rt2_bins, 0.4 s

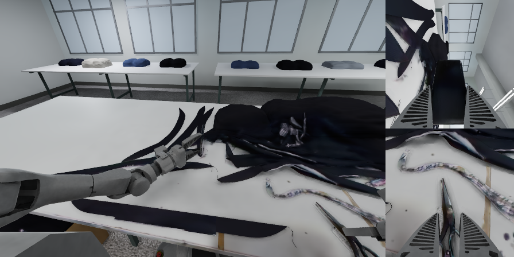R 15 -478 50, 42 1 -91, 3 -100 1, 48. L 384 6 134, 69 -72 0, 0 0 100, 78. Base. Camera -235 27 593, 85 1 -52, 0 -100 -2

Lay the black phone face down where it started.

0 144 151 156 146 124 131 140 128 128 128 128 128 128 114 128 128 128
